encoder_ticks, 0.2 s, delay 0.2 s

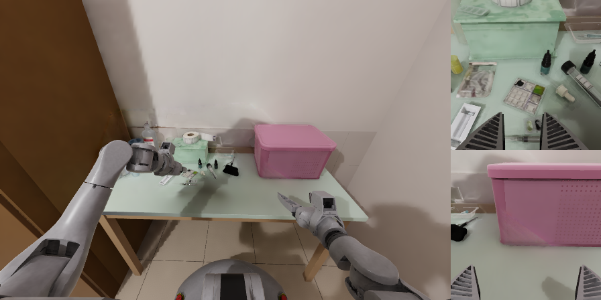R joints -114 0 5 -147 3 -34 3, 331 -256 118, 94 0 -34, 0 -100 0, 118. L joints 53 29 2 -112 -71 77 41, 506 257 108, 71 -6 -70, -9 -100 0, 44. Base. Camera -119 25 597, 86 0 -51, 0 -100 0
756,2044,2110,370,2079,1662,2084,118,2648,2382,2068,769,1242,2928,2520,44,0,0,2048

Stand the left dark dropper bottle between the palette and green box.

756,2044,2109,370,2079,1662,2084,118,2648,2382,2068,769,1243,2928,2520,44,18,-9,2048
